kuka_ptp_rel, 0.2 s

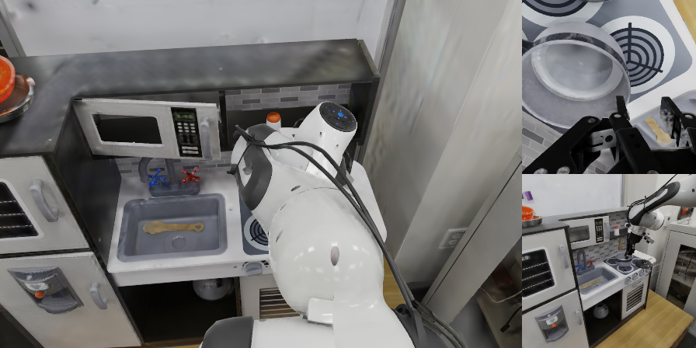R joints -18 34 3 -91 23 132 -76, 723 -131 94, 23 26 -94, -72 70 2, 38. Camera 142 0 858, 66 -13 -74, -18 -98 0

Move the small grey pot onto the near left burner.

PTP_REL {A1 0.10, A2 0.88, A3 0.03, A4 0.08, A5 0.20, A6 0.78, A7 -0.30}
GRIP(37.7)
